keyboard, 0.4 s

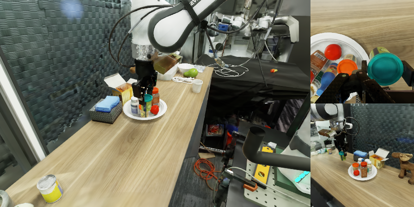R -37 327 569, -2 100 3, -47 2 -88, 51. Camera 470, 0 52 85, 100 0 0

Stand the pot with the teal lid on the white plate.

> a3 f2 w42 e5 x40
